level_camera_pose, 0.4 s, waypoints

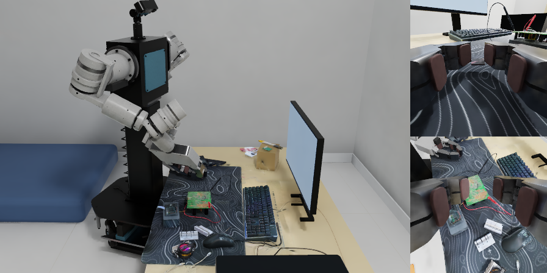R -50 703 1492, 28 67 69, 92 3 -40, 50. L -13 928 1929, 69 9 -72, -72 2 -69, 25. Camera 962, 0 34 94, 100 0 0
R488676623528567569592503460050 L497732732569509428428502431025

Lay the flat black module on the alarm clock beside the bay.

L481723707528505404404503472025
